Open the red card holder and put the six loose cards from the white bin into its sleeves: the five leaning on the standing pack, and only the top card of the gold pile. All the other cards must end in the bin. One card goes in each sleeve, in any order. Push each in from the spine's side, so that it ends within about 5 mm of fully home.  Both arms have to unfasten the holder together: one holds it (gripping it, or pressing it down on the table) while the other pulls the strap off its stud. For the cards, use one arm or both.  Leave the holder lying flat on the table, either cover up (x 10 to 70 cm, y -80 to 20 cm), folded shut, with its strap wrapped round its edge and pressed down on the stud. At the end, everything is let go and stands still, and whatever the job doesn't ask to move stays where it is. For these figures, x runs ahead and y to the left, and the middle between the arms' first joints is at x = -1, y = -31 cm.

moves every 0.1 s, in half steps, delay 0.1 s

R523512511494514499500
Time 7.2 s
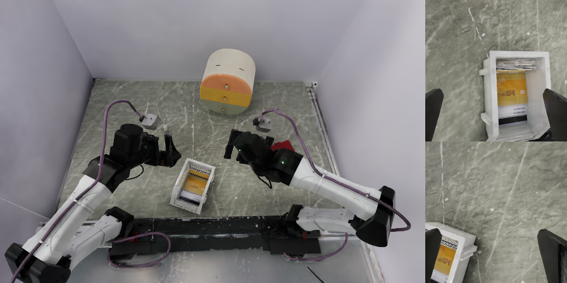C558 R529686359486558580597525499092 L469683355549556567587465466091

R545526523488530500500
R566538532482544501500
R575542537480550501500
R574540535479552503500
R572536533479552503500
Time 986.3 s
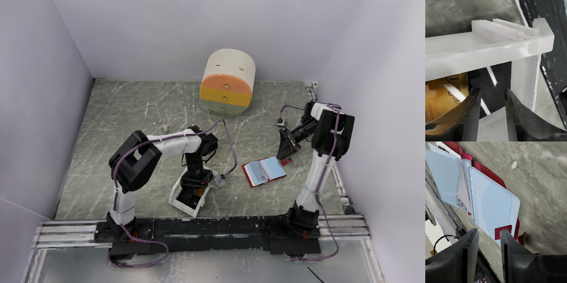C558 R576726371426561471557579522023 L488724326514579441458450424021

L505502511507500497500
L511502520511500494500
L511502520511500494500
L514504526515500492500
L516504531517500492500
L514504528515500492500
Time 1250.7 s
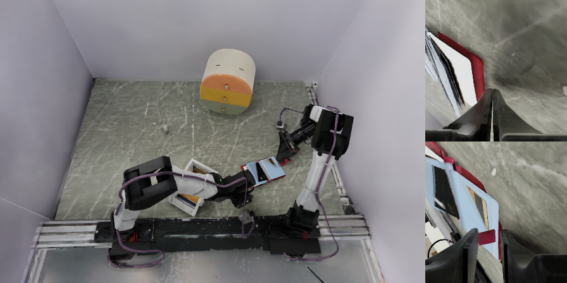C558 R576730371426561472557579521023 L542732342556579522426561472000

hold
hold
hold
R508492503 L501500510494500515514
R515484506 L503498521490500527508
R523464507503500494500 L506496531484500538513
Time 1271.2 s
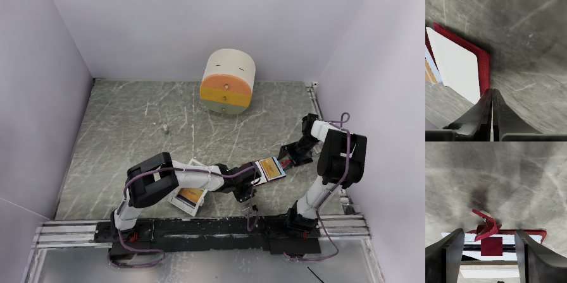C558 R582733366489599495536499407049 L540730344550585518420553472000

R504500503 L502466502509492479500
R504500503 L507474507509492481500
R504500503 L515470510509492481500
R504500503 L517472510509492481500
L515468510507492483500
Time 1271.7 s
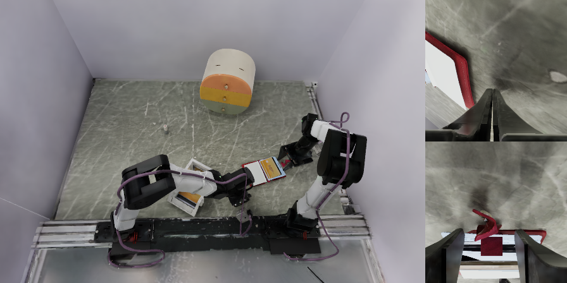C558 R582733366489599495536499407049 L539733342553582520423557473000

L513474510506492485500
L511480510506492487500
L509484509506492489500
L509490509505494491500
L507492509505494491500
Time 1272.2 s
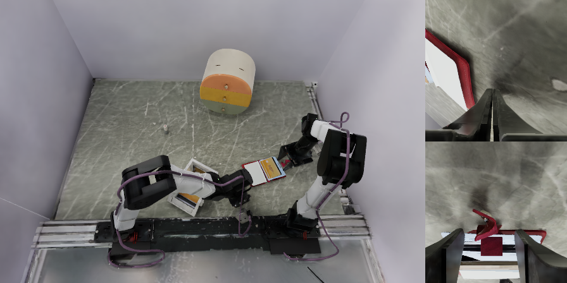C558 R582733366490599495537499407049 L540734342557580521425560473000

L507492509505494493500
L505492507505494495500
L507490507503494494500
L505490507503494496500
L505490507503494496500
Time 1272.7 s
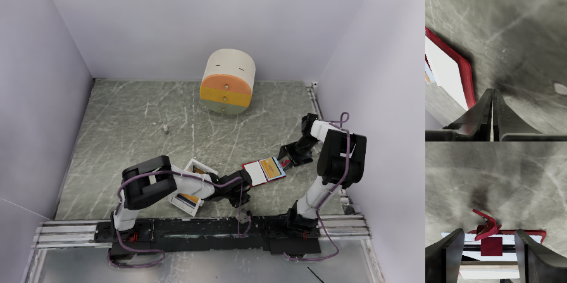C558 R582733366490599495537499407049 L540734343558579521426562473000

L503492507503494496500
L503492507503494496500
L503492507503494496500
L501494504
L502496502
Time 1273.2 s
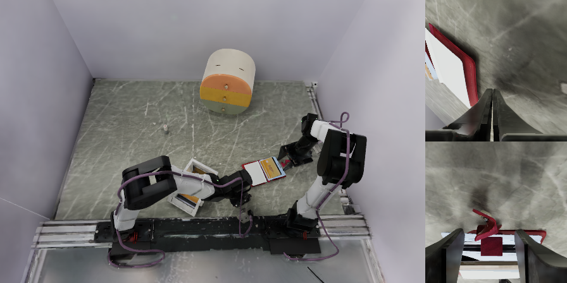C558 R582733366490599495537499407049 L540733343559577524428563472000

hold
hold
hold
R502500502502500500495
R500500502502500500495
R500500502502500500495
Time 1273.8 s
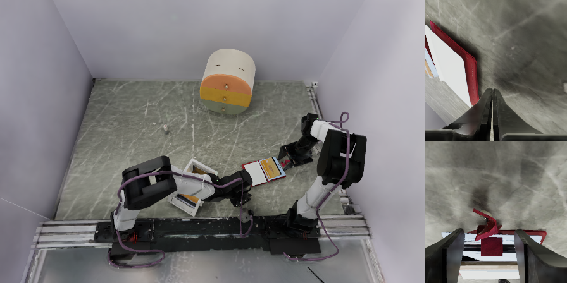C558 R582733367490599495537499407045 L541733344559577524428563472000

R498500498500500502490
R496500497499500504495
R491498493497500508490
R489498492497500508490
R489498492497500508495
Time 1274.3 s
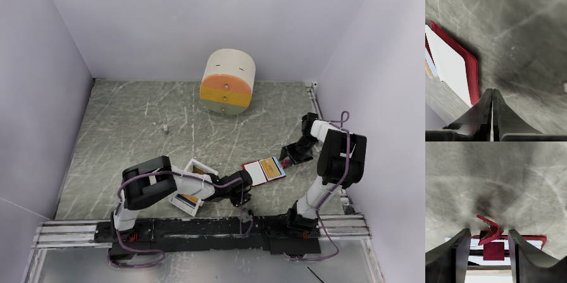C558 R583733367493600496537499407031 L541733344559577524428563472000

R489500492497500508490
R489498494499500508490
R489500494499500508490
R490500497499500508490
R490500497499500506490
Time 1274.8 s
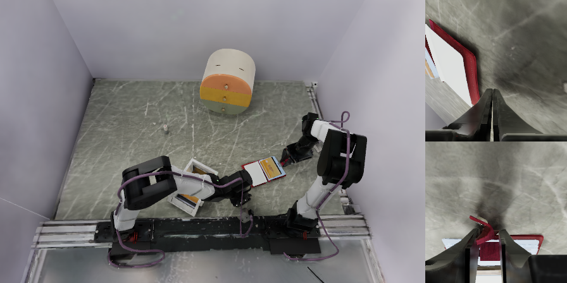C558 R584733367493600496537499407020 L541733344559577524428563472000

R492500497499500504495
R494500497499500504495
R496500497500500502495
R496500497500500502505
hold
